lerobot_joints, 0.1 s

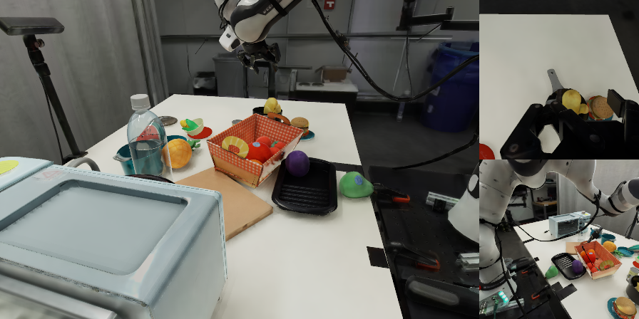R joints -2 33 -30 -88 -25 116 -98, 566 -423 231, -27 -56 -78, -96 18 21, 68. Camera 410 579 439, 22 -84 -49, -97 -24 -1
{"j1.pos": -1.8, "j2.pos": 33.0, "j3.pos": -29.7, "j4.pos": -87.7, "j5.pos": -25.3, "j6.pos": 116.2, "j7.pos": -98.3, "grip.pos": 77}

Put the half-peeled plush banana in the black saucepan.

{"j1.pos": -1.3, "j2.pos": 32.4, "j3.pos": -29.7, "j4.pos": -88.2, "j5.pos": -26.3, "j6.pos": 115.5, "j7.pos": -99.2, "grip.pos": 78}
